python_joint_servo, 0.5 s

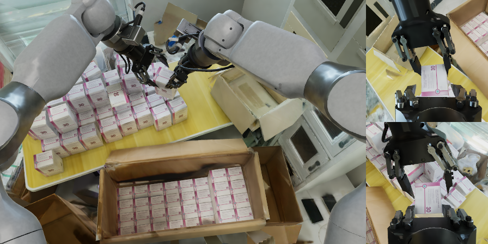R joints -120 -76 69 68 103 -29 -37, 645 21 266, 21 45 -87, 90 -43 0, 50. L joints 136 70 -95 -46 -47 -13 73, 660 45 271, 2 -48 -87, -86 44 -26, 72. Camera 119 8 997, 46 -2 -89, -5 -100 0
right.servo_j([-2.095, -1.334, 1.202, 1.182, 1.791, -0.500, -0.638])
right.gripper.move(0.050)
left.servo_j([2.382, 1.226, -1.666, -0.810, -0.826, -0.220, 1.273])
left.gripper.move(0.072)

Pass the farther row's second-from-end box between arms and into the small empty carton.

right.servo_j([-2.095, -1.334, 1.202, 1.180, 1.791, -0.500, -0.638])
right.gripper.move(0.038)
left.servo_j([2.344, 1.203, -1.675, -0.795, -0.841, -0.227, 1.331])
